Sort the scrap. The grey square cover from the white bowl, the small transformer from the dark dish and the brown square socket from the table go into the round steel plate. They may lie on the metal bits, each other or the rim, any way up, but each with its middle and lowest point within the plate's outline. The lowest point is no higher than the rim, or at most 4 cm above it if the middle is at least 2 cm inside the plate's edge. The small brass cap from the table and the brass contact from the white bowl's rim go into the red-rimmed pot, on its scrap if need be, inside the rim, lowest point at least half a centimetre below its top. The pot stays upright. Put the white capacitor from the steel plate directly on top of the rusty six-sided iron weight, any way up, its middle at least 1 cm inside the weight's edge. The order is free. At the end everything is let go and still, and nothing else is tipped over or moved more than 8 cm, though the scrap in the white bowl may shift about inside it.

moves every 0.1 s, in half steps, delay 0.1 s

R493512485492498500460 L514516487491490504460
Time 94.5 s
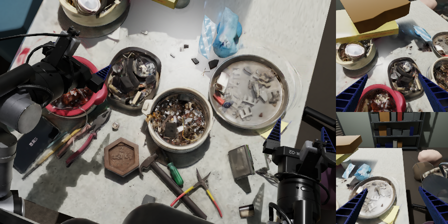C575 R583724304520526595598500479104e558716174 L454722348547557568580504441103e406713248

R486522472485494499460 L529532474479480508460
R482528465482492500474 L548532464475480509460
R482530461478490501493 L548532466475480509472
R479530459478490501500 L548534466475480507485
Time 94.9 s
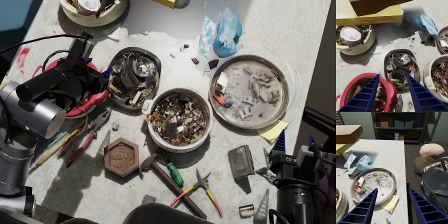C575 R580729298516537592599498484063e561714171 L459729343533570564589501454052e412714252

R481528459479492498500 L546532466473478510500
R481530459479492498500 L544530466473478510500e542492555
R479530459480490500500 L544528468475480509500e538486553
R481530459480490500500 L531526473479476508500
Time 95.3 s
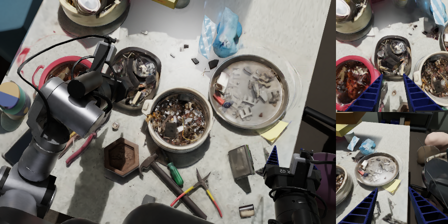C575 R576736290510551586599496490063e566711167 L467736335517583553596499471042e420713263

R481530459479492498500 L532522475482472504500
R481530459477492499500 L520520479487470505500
R479532459478490501500 L519518484489468504500
R480528463480490500500 L521516481488468502500e504432571
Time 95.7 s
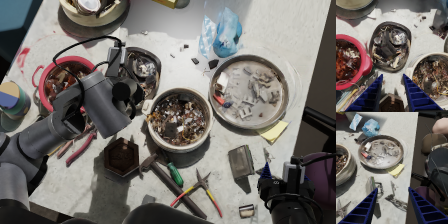C575 R572742281505564576600495497063e571708165 L473741330504590544600498494042e418703277

R480530461480492500500 L519512484489468504500e515438562
R480528461480492500500 L520512486489466504500
R479530459480490500500 L519512484488466502500
R480528461480490500500 L519512484488466500500
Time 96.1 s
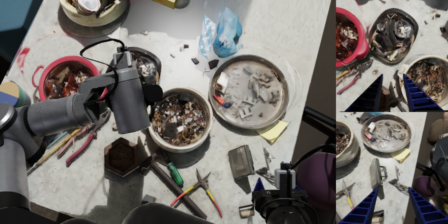C575 R569749272501576566600495504063e574706165 L478744326493593535598500521042e422692289

R480530461479490498500 L520510486488466502500
R480528463479490498500 L518510486488466502500e536470525
R480530461480490500500 L516510487488466502500
R482530461478492501500 L514512487488466500500
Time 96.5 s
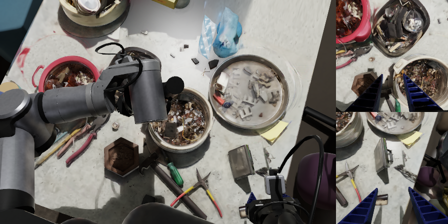C575 R565755263497585553599496512063e577705167 L482747322485596523589503546042e430686294

R483532459475492499500 L516512487488464500500
R482532465475490499500 L512512489488464502500e529484510
R483536467474488501500 L512512489488464500500
R486536474482492502500e518496519 L511514492492474500500
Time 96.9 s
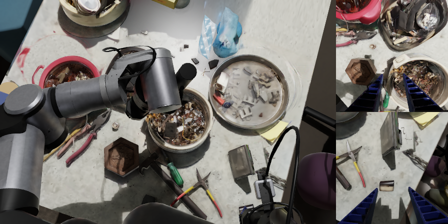C575 R561762255494593536598499519063e579706171 L485749319480598509573509567042e436684296

R490532482492496500500e510492500 L510514490494484501500
R492526483 L509512492496488501500e508478511
R494522489 L507514494498494500500e500472512
R497520495 L498516502
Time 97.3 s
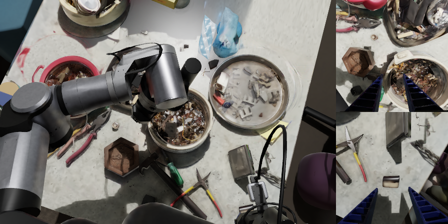C575 R559768251493595531598500522063e581706172 L487752317480598502565512575042e439683296

R497516496 L500518498
R497512496 L502514498
R498512498 L499514496e498478509
R498512498 L501514496e499472513
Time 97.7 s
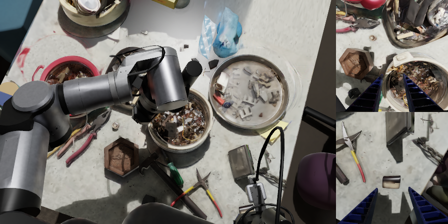C575 R559771251493595530598500522063e580706172 L487755316480598502565512575042e439682297

R498512498 L497510505
R497510496 L500510500
R498506498 L500506500
R498504498 L500504498e501492504
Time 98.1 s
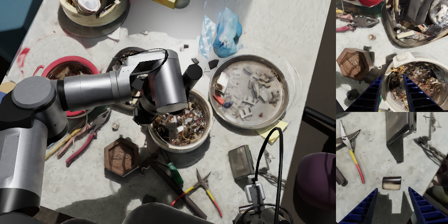C575 R559772251493595530598500522063e579706171 L487757317479598502565512575042e439679298

Le499492504
hold
hold
hold
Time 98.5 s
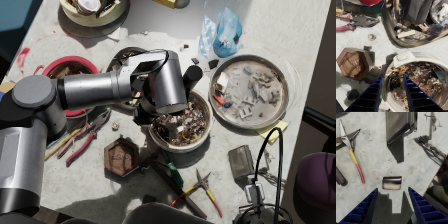C575 R558773251493595530598500522063e579706171 L487758316479598502565512575042e439678298

R498510500498508500500 L500510500500496500500
R498520502498516500500 L500522500500490500500
R498514500500512500500 L499518496500492500500
R498512500 L499510496
R498516500 L500508498e503486505
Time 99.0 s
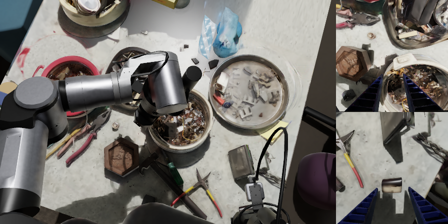C575 R558776252496595530599500514063e577708172 L487760316479598502561512578042e440679298

R498516500 L500510498e504482507
R500514500 L497504505
R500510500 L498504502
R500510500 L498506500
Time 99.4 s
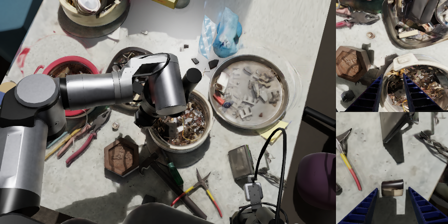C575 R558778252496595530599500514063e576708171 L487762316479598502561512578042e440677299

R498512502 L498508500
R498510500 L498508498
R500504500500500500491 L500506498498502500491
R500502500500500500491 L500504498498502500491
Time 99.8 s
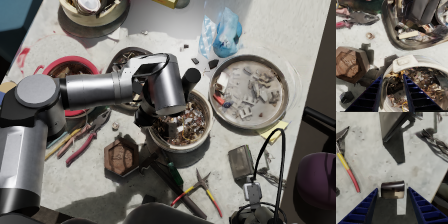C575 R558780252496595530599500514060e575709172 L487763316479598502561512578040e440678298

R500500500500500500482 L500502498500500500482
R500500500500500500482 L500502498500500500482
R500500500500500500482 L500502498500500500485
R500500500500500500482 L500502500500500500487
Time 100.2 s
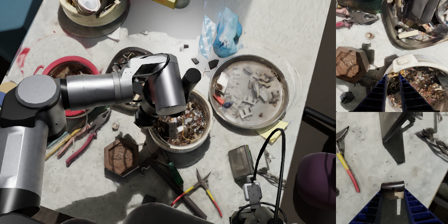C575 R558780252496595530599500514036e575709172 L487763316479598502562512578025e440678298

R500500500500500500482 L500502500500500500491
R500500500500500500491 L498500500500500500491
R500500500500500500491 L498500500500500500491
R500500500500500500491
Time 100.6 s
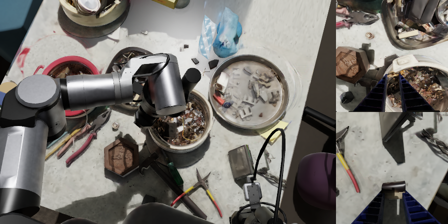C575 R558780252496595530599500514033e575709172 L487763316479598502562512578025e440678298

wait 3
R501472504 L492482502
R501444506 L487464505
R505426513 L484462511
R504426511 L481468516
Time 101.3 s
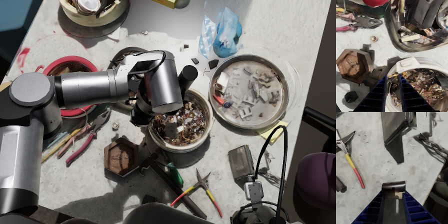C575 R558773252495595529599501514033e577709173 L484759317479598501561513578025e437676299

R505430513 L477474515
R508438529 L475482517
R509442545e550488571 L469488519e475474505
R508456539e554478562 L474492514e480476504
